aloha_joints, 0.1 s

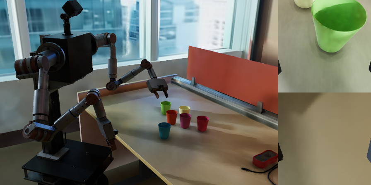R joints -80 53 103 -120 42 115 -21, 454 -439 106, 28 3 -96, 65 -74 16, 72. L joints -98 -103 69 -122 -29 91 40, 507 329 108, 56 -57 -60, -66 -74 9, 72. Camera 1032 -1614 868, -32 88 -34, 94 34 0
[-1.716, -1.801, 1.208, -2.122, -0.508, 1.592, 0.703, 1.00, -1.390, 0.927, 1.798, -2.087, 0.728, 2.008, -0.365, 1.00]

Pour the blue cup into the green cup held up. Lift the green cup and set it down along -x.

[-1.683, -1.794, 1.197, -2.128, -0.612, 1.539, 0.825, 1.00, -1.386, 0.930, 1.793, -2.090, 0.725, 2.009, -0.363, 1.00]
